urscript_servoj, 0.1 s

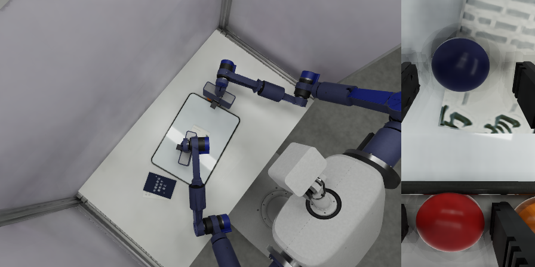R joints -5 91 62 -67 17 103 -76, 552 -159 15, 0 0 -100, 98 21 0, 38. L joints 0 108 -51 -65 -17 109 -72, 488 122 29, 0 0 -100, 45 -89 0, 47. Camera 380 164 1277, 10 -11 -99, -74 -67 0
servoj([-0.0874, 1.5795, 1.0845, -1.1751, 0.3002, 1.7898, -1.3237]) # right
rq_move(136) # right
servoj([-0.0039, 1.8843, -0.8862, -1.1312, -0.2922, 1.9050, -1.2592]) # left
rq_move(110) # left

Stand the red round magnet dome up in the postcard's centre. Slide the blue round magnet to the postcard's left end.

servoj([-0.0887, 1.5798, 1.0842, -1.1717, 0.2993, 1.7854, -1.3245]) # right
rq_move(194) # right
servoj([0.0026, 1.8822, -0.8800, -1.1210, -0.2889, 1.8917, -1.2555]) # left
rq_move(128) # left
